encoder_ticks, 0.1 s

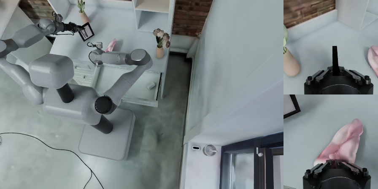R joints -142 -60 99 113 141 -6 63, 513 -3 394, 56 13 -82, 23 -97 0, 10. L joints -67 -38 111 -90 -101 21 18, 644 195 515, 55 -50 -67, -67 -74 0, 13. Camera -256 -545 1764, 32 13 -94, 19 -98 -7
437,1369,3170,3338,3647,1977,2760,10,1291,1612,3306,1022,898,2287,2251,13

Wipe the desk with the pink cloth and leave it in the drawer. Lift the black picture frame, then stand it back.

463,1414,3195,3434,3738,2030,2844,0,1341,1545,3255,1055,898,2280,2272,0
